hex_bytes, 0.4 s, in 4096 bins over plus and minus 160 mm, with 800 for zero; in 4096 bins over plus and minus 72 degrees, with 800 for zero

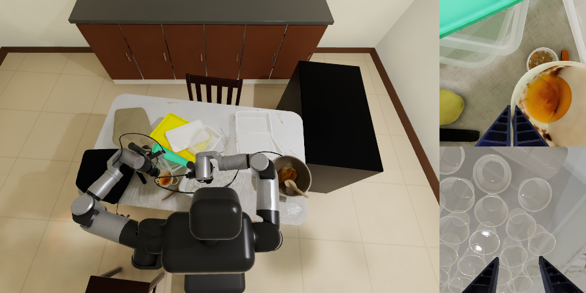R -39 1160 339, 1 99 11, -21 -11 97, 43. L -336 1149 345, 27 96 7, 70 -15 -70, 5. Camera 1271, 2 91 41, 100 -2 0

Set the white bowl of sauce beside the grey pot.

76256E54F75A939969B34B29AE69167A47D18FCFFF
